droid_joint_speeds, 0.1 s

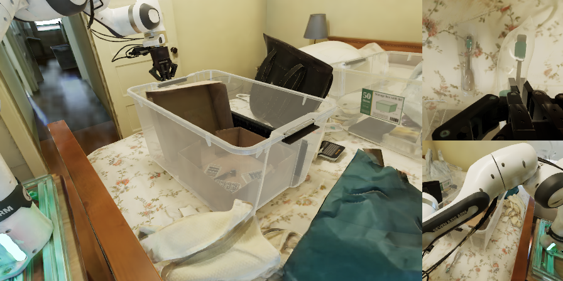R joints 43 51 -4 -65 -5 110 125, 592 455 195, 4 -16 -99, 99 14 2, 9. Camera 189 -557 538, 44 74 -51, 84 -54 -5

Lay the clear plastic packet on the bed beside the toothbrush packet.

[-0.02, 0.13, -0.03, -0.17, 0.04, 0.28, 0.09, 1.00]
